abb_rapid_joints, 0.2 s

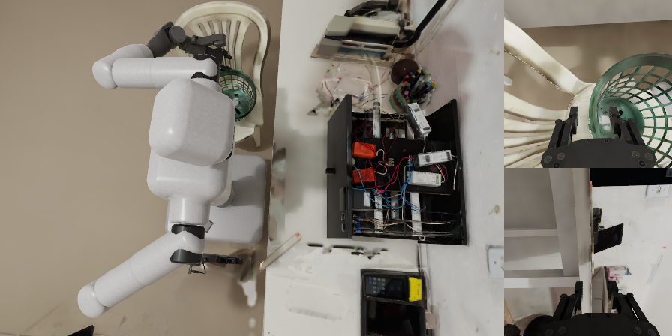R joints -69 33 -17 -100 -56 20 -72, 121 -295 5, 100 -5 0, 0 0 100, 33. L joints 79 2 -52 -103 -28 -11 -47, 16 509 -18, 73 6 -68, 0 -100 -8, 41. Camera 160 -211 1193, -1 22 -98, 100 6 0
T_ROB_R: MoveAbsJ [-69.3,33.5,-17.0,-100.2,-55.8,20.1,-71.9], vmax, fine, tool0;
T_ROB_R: g_MoveTo 33.5;
T_ROB_L: MoveAbsJ [79.3,2.4,-52.4,-103.0,-28.2,-11.5,-47.1], vmax, fine, tool0;
T_ROB_L: g_MoveTo 41.2;

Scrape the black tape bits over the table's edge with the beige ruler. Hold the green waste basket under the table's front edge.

Stop;
